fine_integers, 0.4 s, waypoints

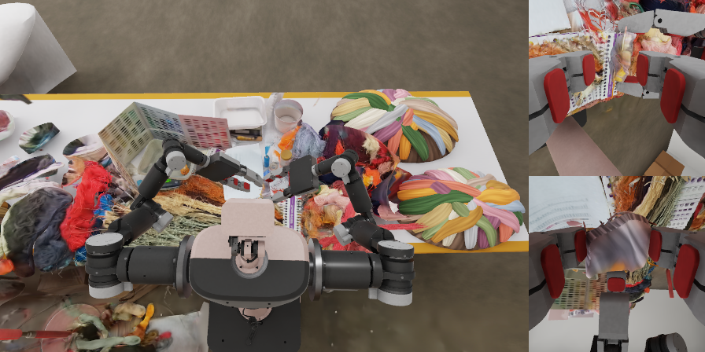R 409 -43 218, 0 71 -71, -100 0 0, 77. L 410 10 260, 0 -67 -74, 0 -74 67, 56. Camera -170 -33 1473, 46 0 -89, 2 -100 1
40916,-4277,21845,-17654,17547,7271,7716,41018,958,26005,24049,-19,16,5631

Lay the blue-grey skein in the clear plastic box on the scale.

40927,-4276,21839,-17636,17557,7271,7658,40860,-4325,20832,24915,-22,102,5641
